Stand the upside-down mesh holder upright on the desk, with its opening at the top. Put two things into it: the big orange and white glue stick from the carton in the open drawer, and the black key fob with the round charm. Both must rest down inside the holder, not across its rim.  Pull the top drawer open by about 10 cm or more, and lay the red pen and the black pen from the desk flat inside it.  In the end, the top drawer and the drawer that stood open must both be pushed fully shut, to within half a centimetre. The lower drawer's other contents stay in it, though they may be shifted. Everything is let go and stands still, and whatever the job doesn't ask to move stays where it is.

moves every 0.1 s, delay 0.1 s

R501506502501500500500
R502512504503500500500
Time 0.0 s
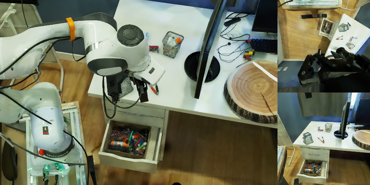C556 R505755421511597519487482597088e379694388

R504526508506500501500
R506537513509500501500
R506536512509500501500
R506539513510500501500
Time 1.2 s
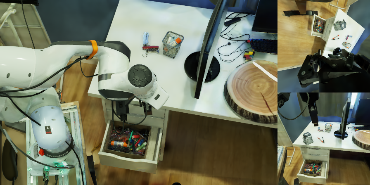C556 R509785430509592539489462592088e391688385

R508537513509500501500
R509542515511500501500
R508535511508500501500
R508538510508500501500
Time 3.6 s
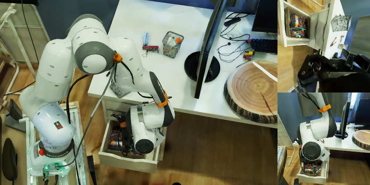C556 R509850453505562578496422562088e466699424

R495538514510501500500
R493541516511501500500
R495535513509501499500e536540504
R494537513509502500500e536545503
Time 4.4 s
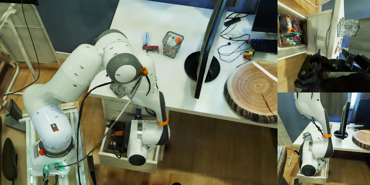C556 R501871461503549587498413549088e485722431

R494538516510502499500
R492541518511503500500
R495533515510503500500
R496534518510503500500
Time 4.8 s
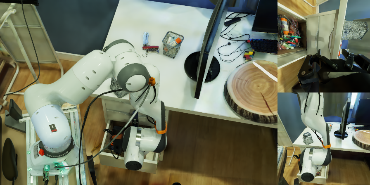C556 R497881465503542591499409542088e491736432

R497534522511503500500
R498534526512503500500
R500527522510503499500
R502524521509503499500
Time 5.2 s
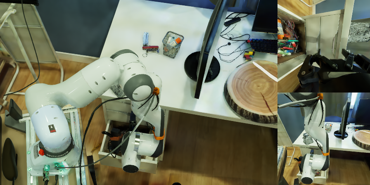C556 R494890472503534594501406534088e495749432

R504519519508503499500
R506515519508503499500
R506512517507503499500
R506510515506503499500e505521490
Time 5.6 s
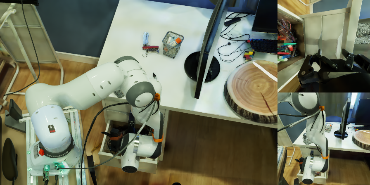C556 R493896477503528596501404528088e496759432

R505507511505503499500e505517490
R506505509505503499500
R505505508504503500500
R505505508504503500500
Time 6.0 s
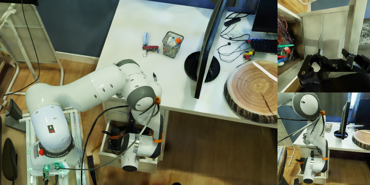C556 R493898481503525597501403525088e496763431

R504505509504502500500
R504504507504502500500
R504502505503503500500
R504500502503503500500
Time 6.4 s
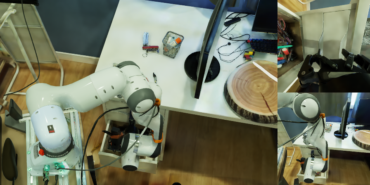C556 R493900483503523597501403523088e496765431

R505499501502503500500
R505498500502503500500
R505498500502503500500
R505498500502503500500
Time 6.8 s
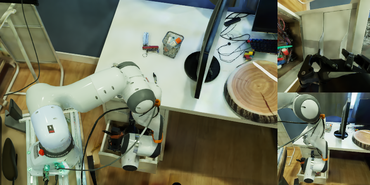C556 R494900484504522597501403522088e496766431

R503499500
hold
hold
hold
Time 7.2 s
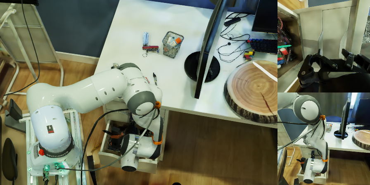C556 R495900483506521598502402521088e497766430

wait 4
R500500502
R500501505
R501501510
R502502514
R502503517
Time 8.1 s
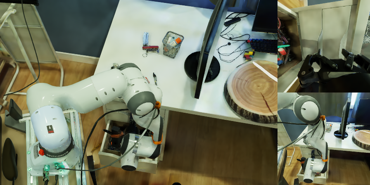C556 R495899485507520598501402520088e497767430

R501505518
R500510514
R499515511497499501500
R499517506497499501500
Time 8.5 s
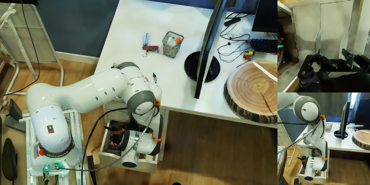C556 R496899490508518598500402518088e496767431

R499517503497499502500
R499515501497499502500
R499512501497499502500
R499510502499499501500
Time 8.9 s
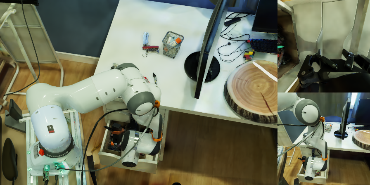C556 R496901491508518598500402518088e496769432

R499509504502498501500
R499508507508498501500
R499507510514498501500
R498506509515498501500
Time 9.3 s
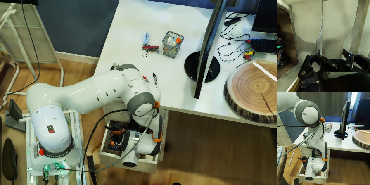C556 R497901492508514599500401514088e496772431

R497506506514498501500
R497506503509498502500
R497507501505497501500
R496507500502497501460
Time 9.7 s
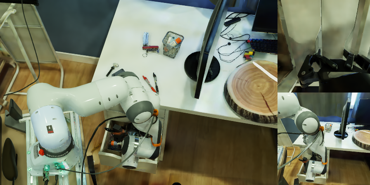C556 R497900495509500600499400500088e495780429

R496508499500497501460
R496509499499497501460
R496511499498497501460
R496512499498497501460
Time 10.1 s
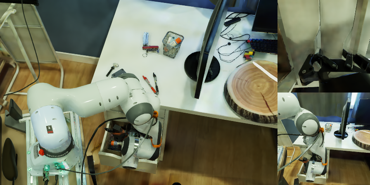C556 R497899495509498600499400498082e495781428

R496511499498497501460
R496511499498497501490
R496511499498497501490
R496511499498497501490
R496511499498497501490
R495511493498497501490
R494511488498497501490
R491510473498497501490
R489509458498497501490
R489509458498497501490
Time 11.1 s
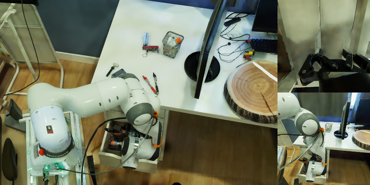C556 R497899493509498600499400498082e496781427

R487508449498497501490e508505474
R486508444497498501490e508505471
R486507443497498501490
R485506439497498501490
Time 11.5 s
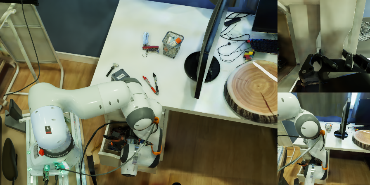C556 R495899484508498600499400498082e497782422

R485505438497498501490
R485505440497498501490
R485504440497498501490e506504468
R486503441498498501490e505503466
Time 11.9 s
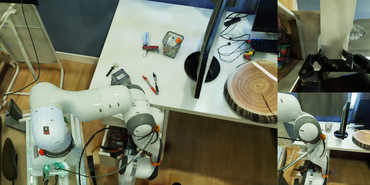C556 R492899469508498600499400498082e498783416

R486502444498498501490
R488502455498498501490
R489502461498498501490
R490501467498498501490e503498478
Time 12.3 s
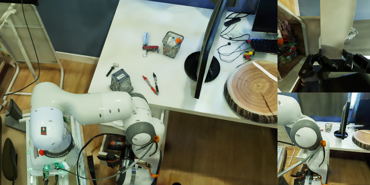C556 R490900455509498600499400498082e499785407

R490501471498497501490e503497478
R491501472498497501490
R491500474498497501490
R491500476498497501490
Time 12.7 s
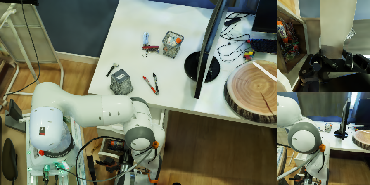C556 R489900451510498600499400498082e499785403

R491500478498496501490
R491500479498496501490e502494481
R491500479498496501490e502494479
R491500479498496501490
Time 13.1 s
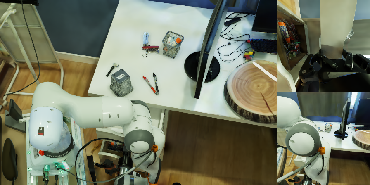C556 R488900447510498599499400498082e500785400

R492500483498496501490
R493500487498496501490
R493500490498496501490
R494500492498496501490
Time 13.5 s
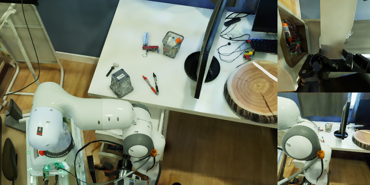C556 R488900445510498599499400498082e499785397

R494500493498496501490
R494500494498496501490
R495500496498497501490
R495500498498498501490
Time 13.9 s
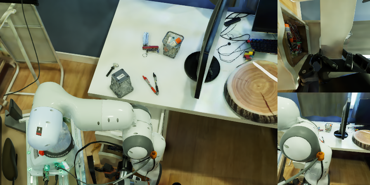C556 R487900443508498600499400499082e500785395

R496500499
R496499500
R496499500
R496499500
R496499500
R496499500
R496499500499499501514
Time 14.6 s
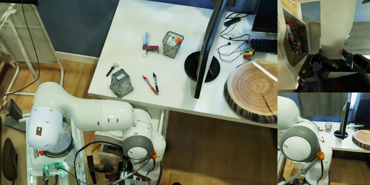C556 R487900443507499600499400499082e500785395

R496499500499499501506
R496499500499499501506
R498499501
R503497504
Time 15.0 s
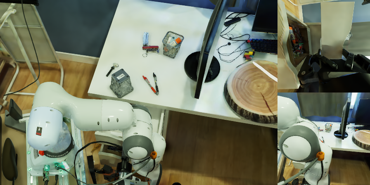C556 R485900441505501600500400501088e500784395

R505497506
R506498506
R505498505
R504499503
